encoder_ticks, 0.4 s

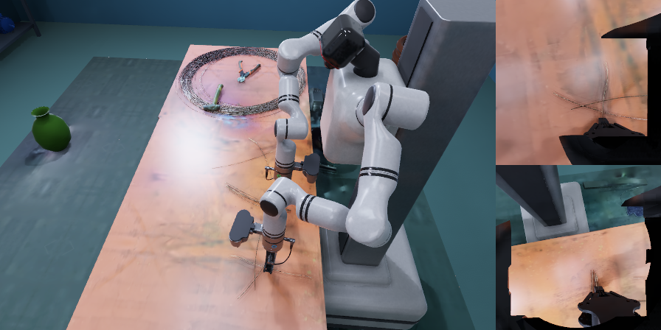R joints 103 128 -159 -53 -92 -57 101, 193 118 21, 1 6 -100, 15 99 6, 2. L joints -9 -78 120 98 127 76 -198, 215 342 15, 0 0 -100, -20 -98 0, 1. Camera 244 816 930, 6 -70 -71, -100 -8 0
3224,3503,238,1448,1001,1402,3201,2,1945,1161,3413,3163,3491,2916,-203,1

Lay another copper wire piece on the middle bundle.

3216,3513,231,1458,996,1412,3200,0,1945,1161,3413,3163,3491,2916,-203,0
